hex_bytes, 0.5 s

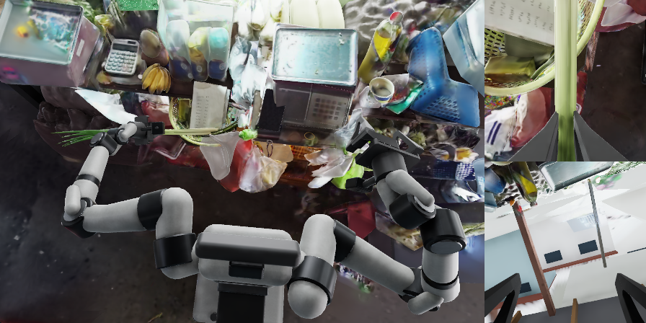R 293 614 291, 10 35 93, -93 -29 21, 89. L -305 1130 519, 53 80 29, 3 32 -95, 13. Camera 1027, 1 94 33, 100 -1 0

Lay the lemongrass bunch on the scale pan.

800800800800800800025A5B55B3907FF7FE806FFF
